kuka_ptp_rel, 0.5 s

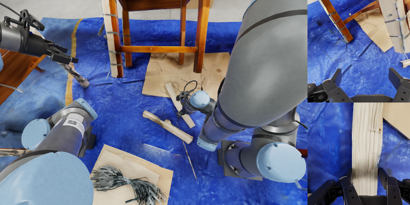R joints -20 -127 -152 15 86 34, 255 -180 15, 11 7 -99, 56 -83 0, 53. L joints -45 -46 -134 -86 57 79, 345 383 411, 44 -34 -83, -60 -80 1, 88. Camera -12 -47 812, 37 9 -92, 11 -99 -5

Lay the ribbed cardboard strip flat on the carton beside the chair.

R: PTP_REL {A1 0.01, A2 11.52, A3 -1.49, A4 -10.06, A5 0.00, A6 0.20}
R: GRIP(12.5)
L: PTP_REL {A1 -0.83, A2 0.18, A3 -5.03, A4 -0.73, A5 -1.98, A6 10.31}
